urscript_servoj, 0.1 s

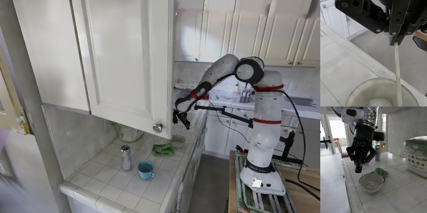R joints -12 9 -5 -125 -21 118 134, 436 -214 353, -33 -25 -91, -65 76 2, 4. Camera 258 868 956, 32 -87 -37, -94 -35 0
servoj([-0.2081, 0.1498, -0.0918, -2.1896, -0.3684, 2.0508, 2.3434])
rq_move(242)

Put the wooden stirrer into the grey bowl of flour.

servoj([-0.1984, 0.2019, -0.0986, -2.1281, -0.4080, 1.9993, 2.3895])
rq_move(255)
